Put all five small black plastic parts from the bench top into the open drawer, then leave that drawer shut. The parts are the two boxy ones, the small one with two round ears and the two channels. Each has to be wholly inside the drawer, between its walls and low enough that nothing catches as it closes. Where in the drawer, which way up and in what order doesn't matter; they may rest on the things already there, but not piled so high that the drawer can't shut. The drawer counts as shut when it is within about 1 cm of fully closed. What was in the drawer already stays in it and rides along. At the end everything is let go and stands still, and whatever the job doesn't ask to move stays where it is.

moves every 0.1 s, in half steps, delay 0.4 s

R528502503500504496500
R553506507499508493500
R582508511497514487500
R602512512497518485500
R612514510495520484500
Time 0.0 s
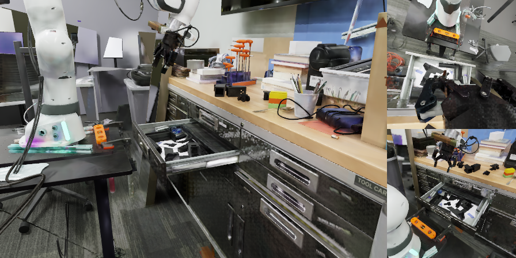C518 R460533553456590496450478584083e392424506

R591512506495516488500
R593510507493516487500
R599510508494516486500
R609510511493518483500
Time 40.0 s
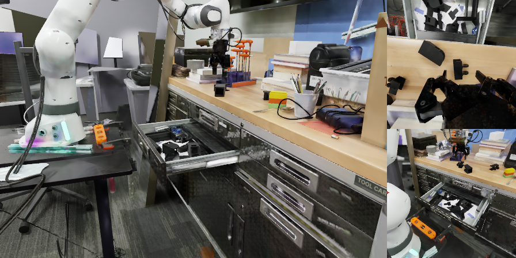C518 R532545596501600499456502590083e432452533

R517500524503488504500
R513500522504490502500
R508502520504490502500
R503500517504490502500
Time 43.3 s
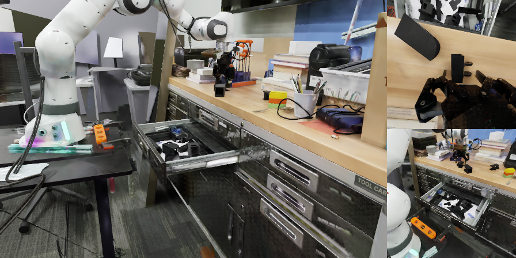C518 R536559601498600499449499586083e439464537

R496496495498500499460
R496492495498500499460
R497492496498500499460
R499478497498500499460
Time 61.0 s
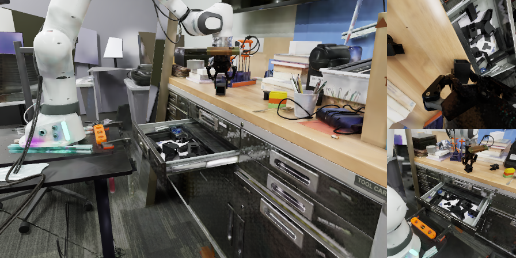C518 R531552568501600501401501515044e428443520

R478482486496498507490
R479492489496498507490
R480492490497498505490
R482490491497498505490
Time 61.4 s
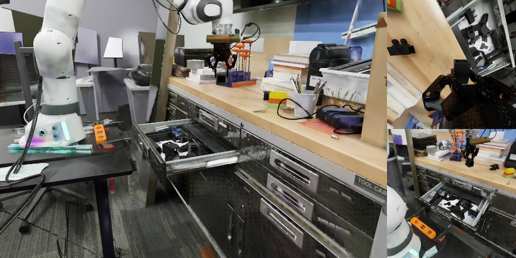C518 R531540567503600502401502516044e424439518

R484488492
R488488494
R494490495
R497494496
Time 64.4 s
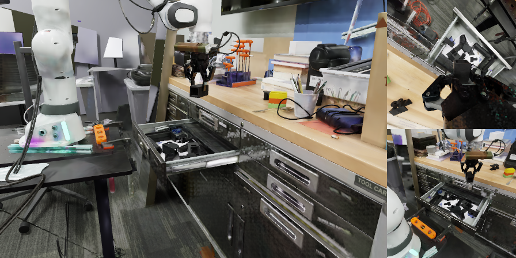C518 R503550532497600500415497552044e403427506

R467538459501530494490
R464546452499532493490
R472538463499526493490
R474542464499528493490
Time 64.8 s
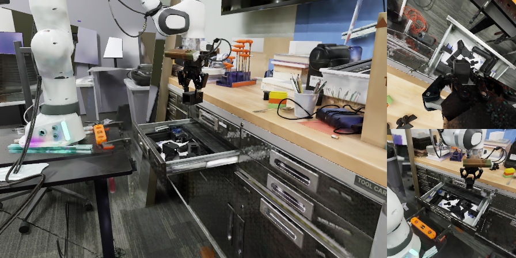C518 R497555525497600500421497561044e400426504

R476548463499530493490
R474556458499532493490
R482546466499526493490
R485556468500528496490
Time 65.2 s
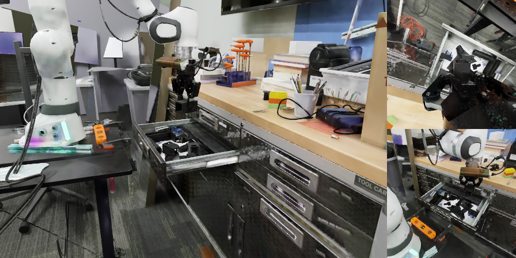C518 R490563517497600500430498571044e399426503

R490566470500530496490
R491580466500532496490
R498568472497526496490
R500576473497528496490
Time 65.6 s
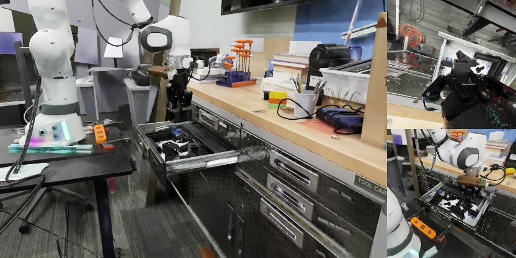C518 R484571511498600501439498579044e400426502

R506580476497530496490
R505590473497532496490
R509576478497526496490
R506582479497520496490
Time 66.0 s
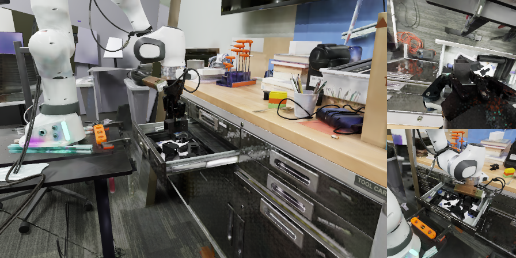C518 R480580506498600501449498586044e406428502

R506586483499518497490
R507588486499514497490
R508582488499510497490
R513576496499506497490
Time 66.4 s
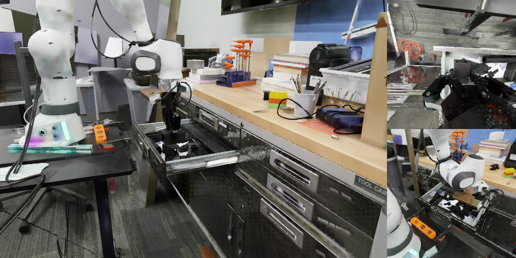C518 R478591502499600501460499592044e415432503

R520566501
R524558506
R525550508
R525544508
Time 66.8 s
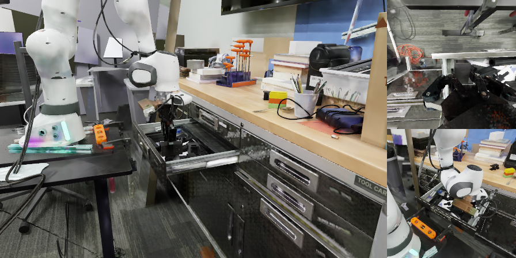C518 R475601499499600500467499594044e424437503

R523538507
R523536507
R522530509
R520526510
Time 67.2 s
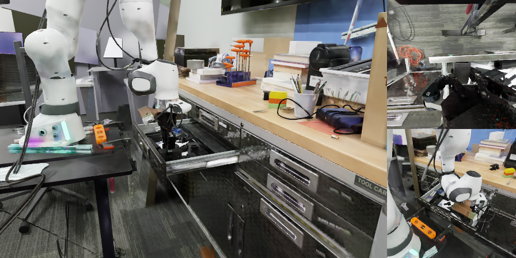C518 R475607498498600500467500595044e430441503

R515524510
R515520510
R514518507
R514516507
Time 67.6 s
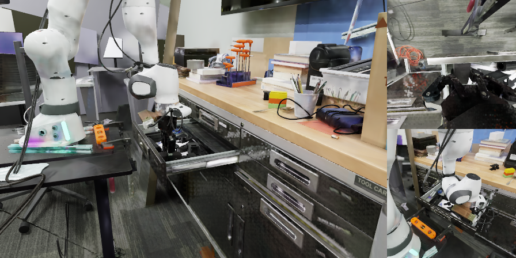C518 R475609498498600500467500595044e433443502

R514514507
R514514507
R514514507
R514514507501498498514
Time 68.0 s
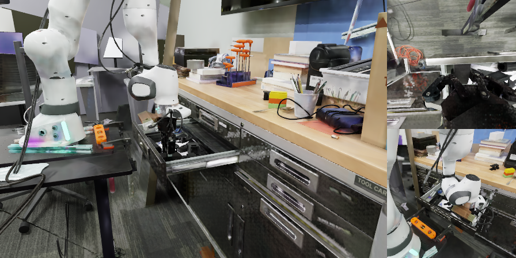C518 R474610498499600500467500595044e434444502

R513512505501500498511
R510506503501500498511
R506502501500500500506
hold
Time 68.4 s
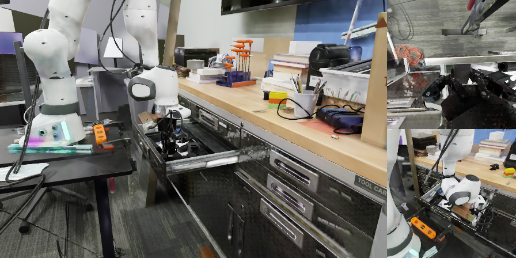C518 R475611499499600500467500594044e435445502

hold
R497498501
R496498500
R496498500
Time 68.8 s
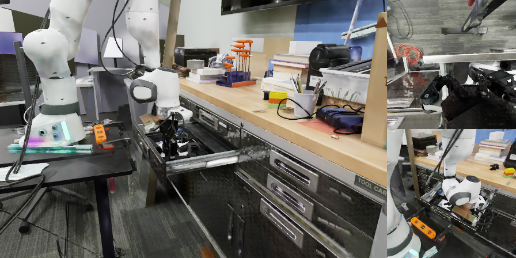C518 R477613499500600500467500594055e436446502

R496498500
R496498500
R496498500
R496498500
R496498500
R496498498
R496498498
R496498498
hold
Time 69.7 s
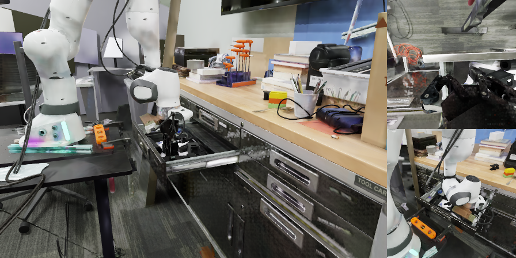C518 R477613500500600500467500594055e436446502

hold
hold
R499496502
R499472502
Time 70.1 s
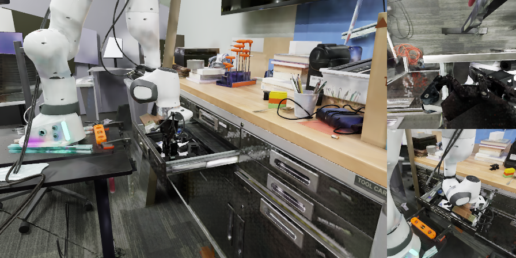C518 R476613499500600500467500594055e436446502

R499450502
R518412509
R537384516
R561368529502506496500
R578366540503512495500
R591374542501516494500
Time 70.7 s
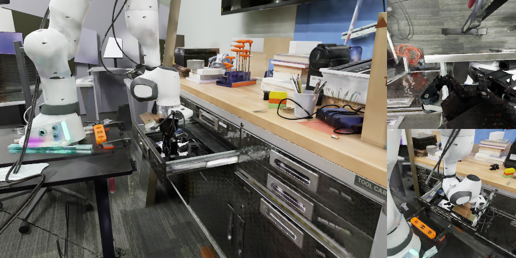C518 R477609499499600500466500594055e432443503

R599384539501518494500
R605396536500518496528
R611404534500518496528
R618412533497520496526
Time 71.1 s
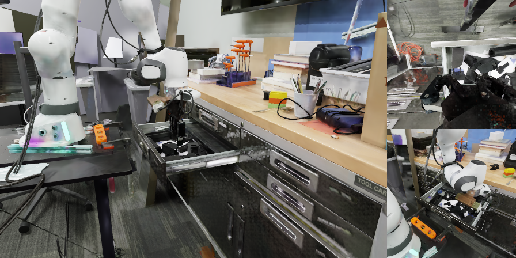C518 R487590505501600502469499595055e420434505

R622418533497520496518
R615434530497518496509
R608448526496516498500
R602462521495514497500
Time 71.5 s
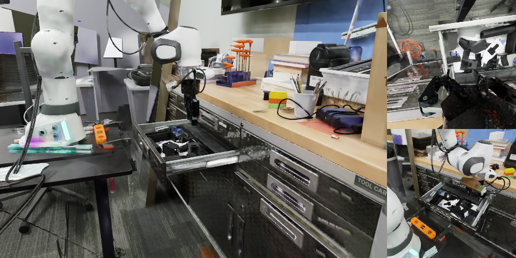C518 R502574512504600504477497597074e413431506

R578486511494512499500
R578492511494510499500
R584492512494512499500
R596484518494514499500
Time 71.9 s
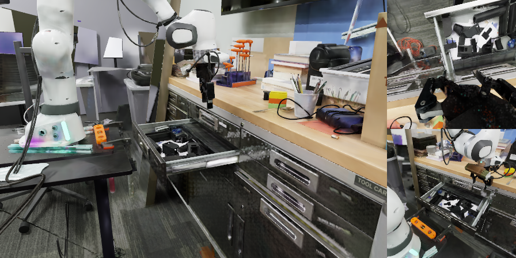C518 R516561518506600506484496599083e414431507

R579492512494510499500
R585492514494510499500
R588494516494512499500
R600490520494514499500
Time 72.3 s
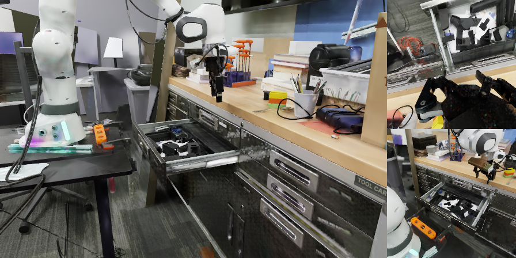C518 R524558521508600506487495599083e416433508

R582498515494512499500
R588500516496512500500
R594502519496512500500
R605498523496514498500
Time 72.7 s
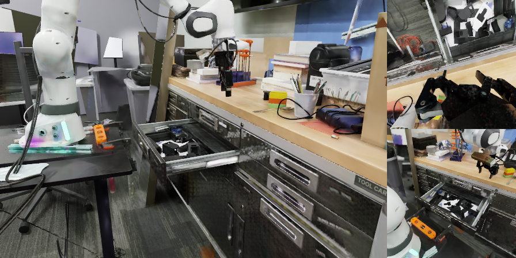C518 R535552525509599505491495600083e422436510

R586504517496512498500
R590508521496512498500
R594508523496514498500
R604506529498516499500
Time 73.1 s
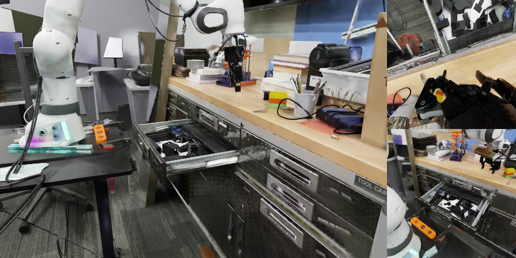C518 R543549529510599505495495600083e426439512

R588510521498512499500
R590514521498512499500
R588518521498514499500
R587518520498514499500
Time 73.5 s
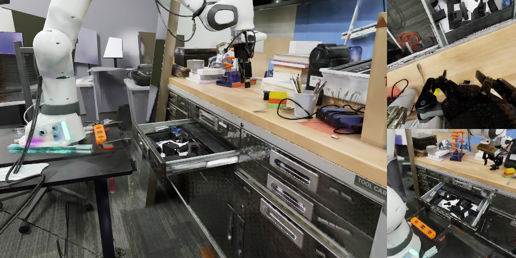C518 R553546532511599504498496600083e432444515

R582518515498512499500
R571520510500512500500
R563522505500510500500
R556522500501510498500
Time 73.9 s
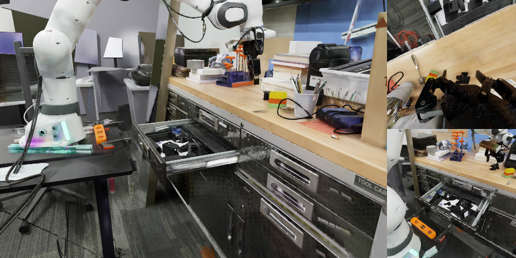C518 R564544537512599504502496600083e439452517

R550522499501510498500
R545522496500510500500
R542522497500510500500
R540524496500510500500
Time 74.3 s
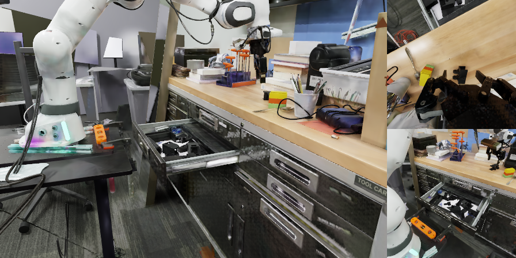C518 R570543540513599504504496600083e444459519

R540524496500510500500
R535526493500510500500
R529526492500508500500
R523526490500508500500
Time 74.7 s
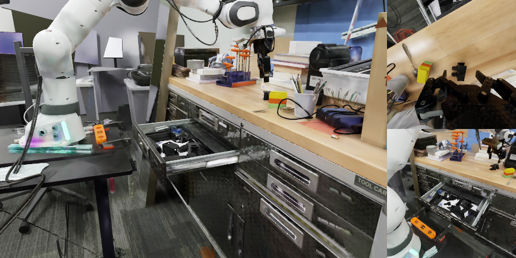C518 R573542541513599504505496600083e447463519

R520526488500508500500
R518524487500508500500
R516524486500508500500
R515522488500506500500
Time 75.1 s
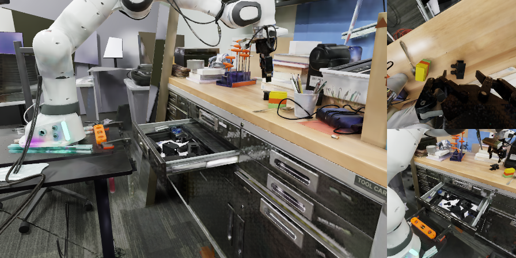C518 R576542542513599503506496600083e449467519

R511518492
R505508498
hold
R500494504
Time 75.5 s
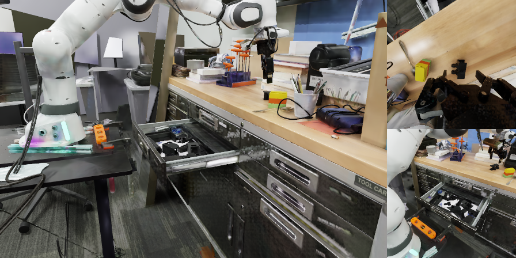C518 R577544541513599503508496600083e450468519

R498494504
R496498503
R496500500
R495500497
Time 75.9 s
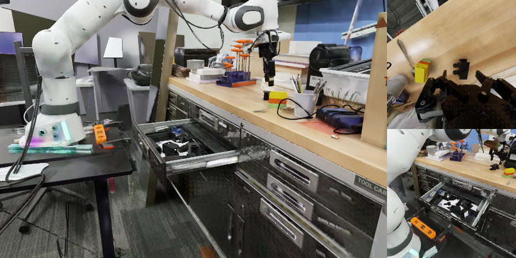C518 R579546540513599503509496599083e451471519

R495500497
R495500497
R496500498
R496500498
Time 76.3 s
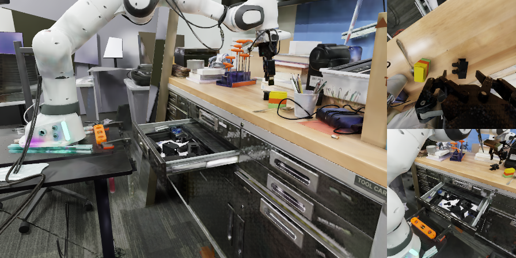C518 R579546541514599503509496599083e451471519

R496500498
R499522502
R500544504498500504500
R504562505
R512572504
R514566503
R520554501
R523536503501500494500
R523524503502500492500
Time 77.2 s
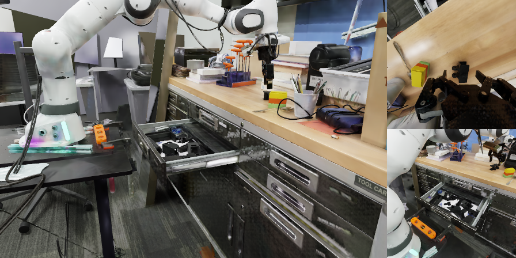C518 R577552541510599503509497600083e452473519

R523514503502500492500
R521510504502500492500
R521508504501500494500
R521508504501500494500
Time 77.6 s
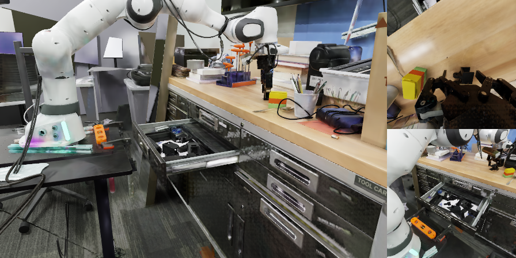C518 R576559541508600502509497600083e453475519

R521508504501500494460
R521508504501500494460
R519506503501500494460
R514504503500500496460
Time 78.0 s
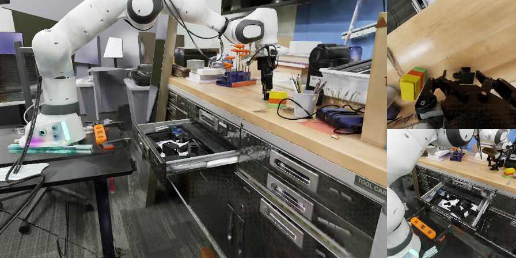C518 R577559541509600502509497600083e453476519

R510502503500500496460
R506500501501500498460
R502482501500500500460
R500464500500500500460
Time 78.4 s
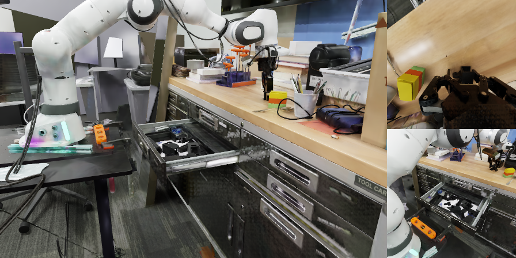C518 R578560541511599502509497600057e453477519

R496434500
R487410500
R470410498
R456414498499502506490
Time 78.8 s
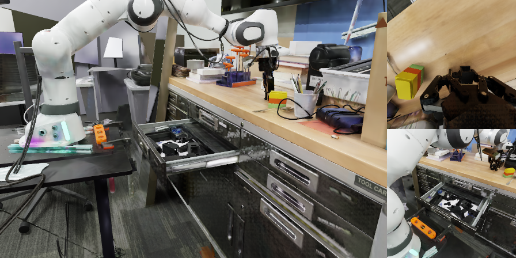C518 R580560542513599503509496600057e454477519

R455440495498502508490
R456466493497502510490
R456486493497500510490
R461496493495500509490
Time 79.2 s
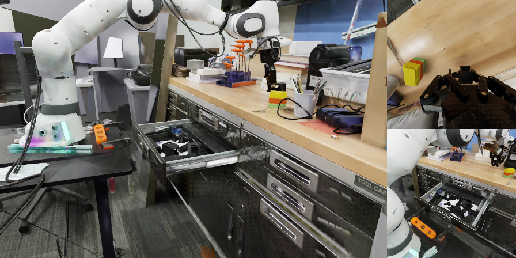C518 R582548543516599504509495599057e453475519

R462496494495500509490
R465492493495500509490
R468490493496500507490
R472496488496502507490
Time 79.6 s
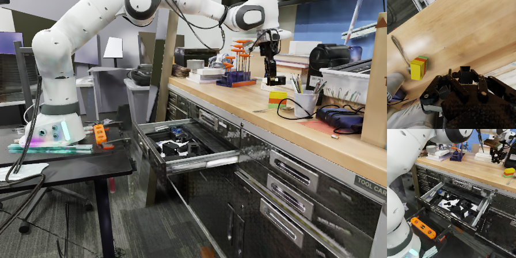C518 R581545543515599504509494599057e452472519

R480504487495502504490
R488510489
R496512494
R503508499
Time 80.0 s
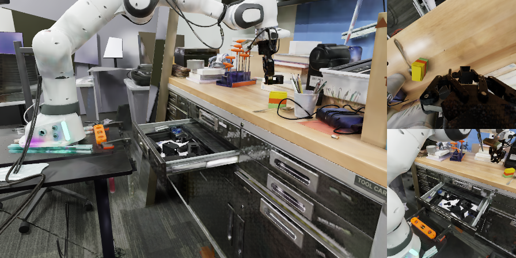C518 R578543543513599504509495599057e451470519

R508504502
R510500503
R510500503
R510500503
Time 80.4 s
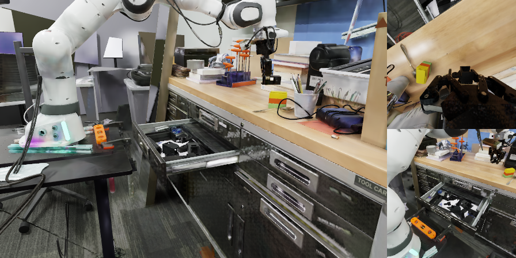C518 R575544542511599502509497599057e449468519

R510500503
R510500503
R510500503
R508500502
R506500501
R506502501
R504502500
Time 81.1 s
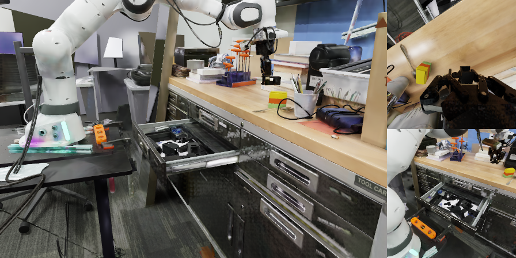C518 R575544542511599502510497599057e449468519

R504504500
R503504499
R503504499
hold
